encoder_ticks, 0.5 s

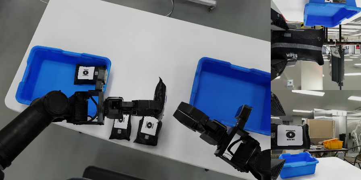R joints -6 -26 14 -71 -77 56 47, 369 -70 225, 35 94 0, 0 0 -100, 90. L joints -12 25 -30 -72 86 51 -39, 352 -23 226, 25 -97 0, 0 0 100, 60. Camera 152 -1 1013, 29 8 -95, 25 -97 0
1981,1751,2210,1237,1168,2682,2579,90,1915,2332,1711,1234,3028,2625,1605,60

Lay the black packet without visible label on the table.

1961,1796,2218,1244,1169,2673,2537,90,1915,2332,1711,1234,3028,2625,1605,19
